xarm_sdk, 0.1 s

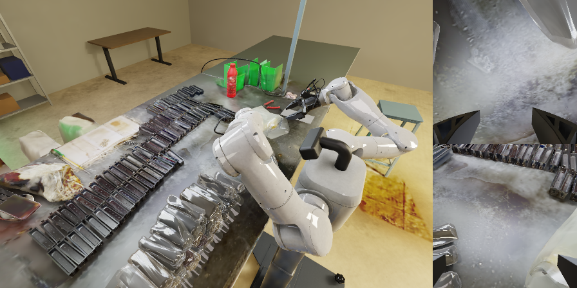R 254 -422 231, 76 28 -59, 36 -93 1, 89. L 393 -75 136, 36 -16 -92, 55 83 7, 53. Camera 30 562 819, 44 -62 -65, -82 -57 0
right.set_servo_cartesian([254.4, -421.8, 231.1, 179.5, -53.9, 21.2])
right.set_gripper_position(845)
left.set_servo_cartesian([393.3, -74.8, 136.3, 176.0, 22.9, 145.0])
left.set_gripper_position(504)

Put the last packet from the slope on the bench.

left.set_servo_cartesian([394.0, 23.4, 185.1, 176.6, 24.8, 162.7])
left.set_gripper_position(505)
